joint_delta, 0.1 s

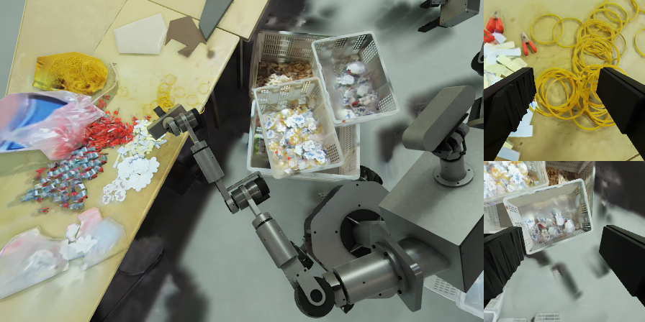R joints 157 6 -52 -112 102 132 7, 290 -523 238, 28 -4 -96, 61 -76 21, 72. L joints -31 78 -87 -31 2 70 -11, 757 322 30, 56 -6 -83, -10 -100 1, 63. Camera 264 393 1024, 15 -16 -98, -72 -70 0

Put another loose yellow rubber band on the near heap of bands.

L497501501494499508501503
